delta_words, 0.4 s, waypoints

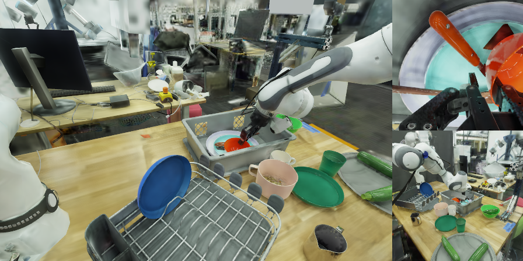R 215 489 684, -36 93 7, -67 -21 -71, 22. Camera 546, 1 54 84, 100 -2 0

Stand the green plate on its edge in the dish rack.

R right 27 up 59 near 15 tipnear 2 cw 3 open 1
